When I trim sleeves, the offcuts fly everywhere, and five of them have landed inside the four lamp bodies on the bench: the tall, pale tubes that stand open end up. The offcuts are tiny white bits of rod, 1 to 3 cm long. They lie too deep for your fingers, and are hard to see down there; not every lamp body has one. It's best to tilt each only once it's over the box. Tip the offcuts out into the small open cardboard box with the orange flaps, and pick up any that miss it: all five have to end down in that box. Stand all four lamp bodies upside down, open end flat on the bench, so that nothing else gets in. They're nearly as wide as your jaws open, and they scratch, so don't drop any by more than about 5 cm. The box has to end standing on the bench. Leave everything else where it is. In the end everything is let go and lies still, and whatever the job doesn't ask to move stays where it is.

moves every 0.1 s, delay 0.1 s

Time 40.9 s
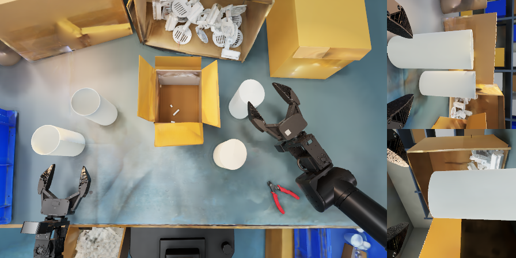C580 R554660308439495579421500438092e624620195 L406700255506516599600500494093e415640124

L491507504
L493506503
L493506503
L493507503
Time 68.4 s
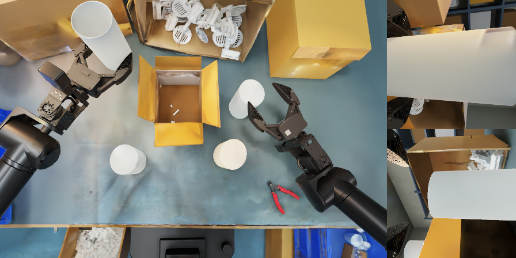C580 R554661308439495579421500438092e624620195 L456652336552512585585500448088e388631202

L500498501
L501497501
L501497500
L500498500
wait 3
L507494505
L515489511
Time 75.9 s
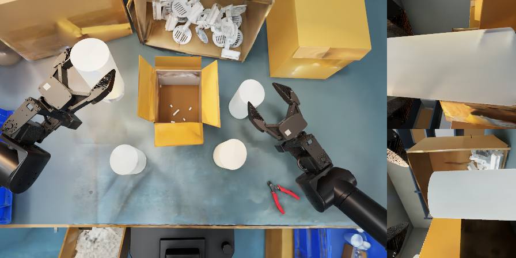C580 R554661308439495579421500438092e624620195 L452638318568496573427507568088e376610199

L493540495501501502490
L495540494
L495540495500501501490
L495539495501501501490
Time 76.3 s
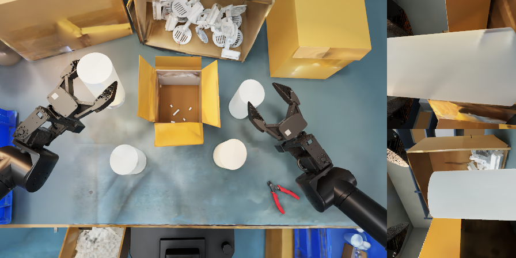C580 R554661308439495579421500438092e624620195 L449652316570495572428504570088e380617200

L495539496501501502490
L496540496
L496536497501500501490
L498524498
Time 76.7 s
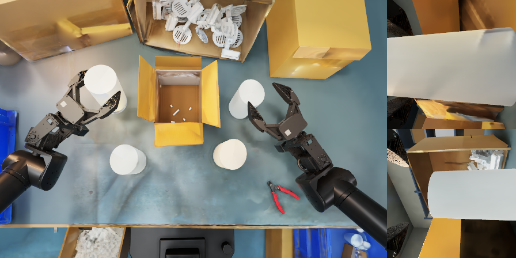C580 R554661308439495579421500438092e624620195 L448666314571495570430501571088e385625202

L498520499
L497518499
L498521499
L498517500500500501490
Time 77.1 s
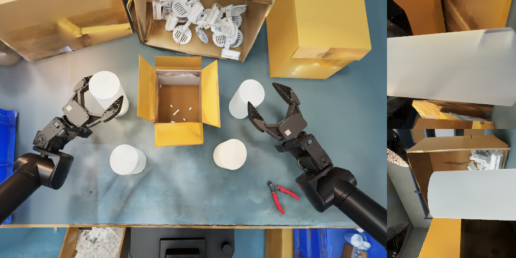C580 R554661308439495579421500438092e624620195 L448674314571495570430500571088e389631204

L498509500
L497507500
L498508500
L499510500
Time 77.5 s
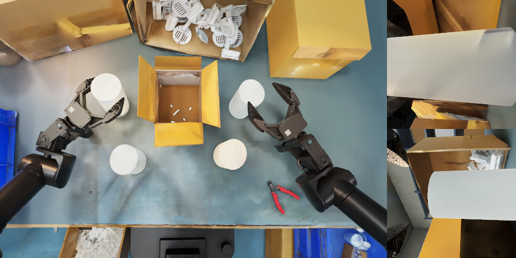C580 R554661308439495579421500438092e624620195 L448678314571495570430499571088e392634204

L499509500
L498509500
L498508500
L498505500
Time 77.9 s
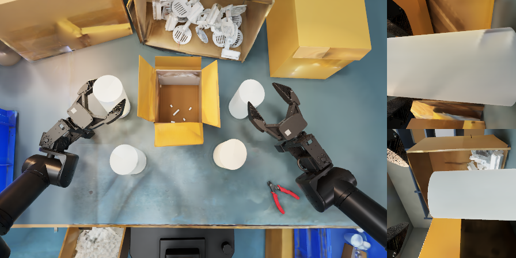C580 R554661308439495579421500438092e624620195 L448681314571495570430499572088e394636205

L498503500
L498501500
L498501500
L498501500
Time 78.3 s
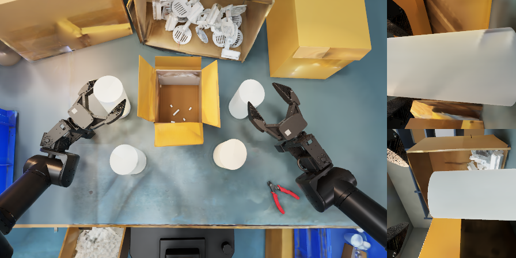C580 R554661308439495579421500438092e624620195 L448682314571495570430499571088e395637205

L498501500
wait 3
L499500500500500500514
L500500500500500500505
hold
hold
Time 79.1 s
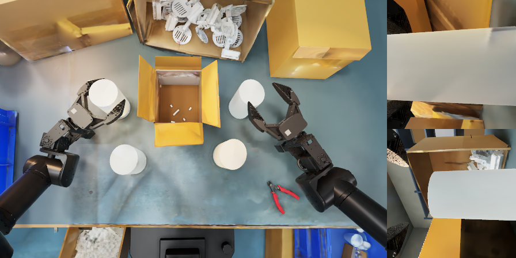C580 R554661308439495579421500438092e624620195 L448682314571495570430499571092e395637205

hold
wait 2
L500488500
L500475500
L498456500
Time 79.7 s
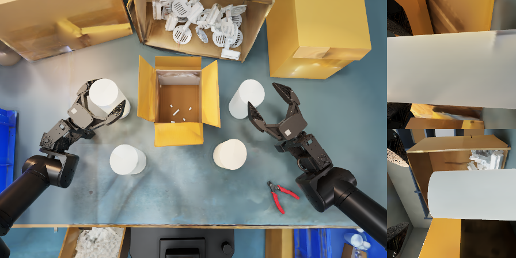C580 R554661308439495579421500438092e624620195 L448678314571496570430500571092e391633203

L499446499
L490454492
L483468484
L483489484
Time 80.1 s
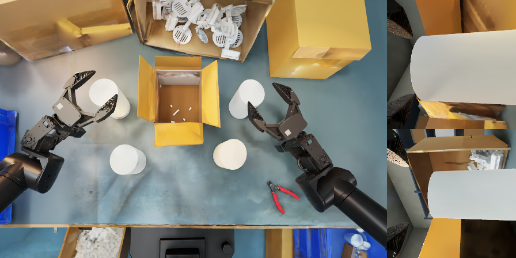C580 R554661308439495579421500438092e624620195 L446662312571495570430499571092e382624200

L488499489
L493503492
L494502494
L494502494
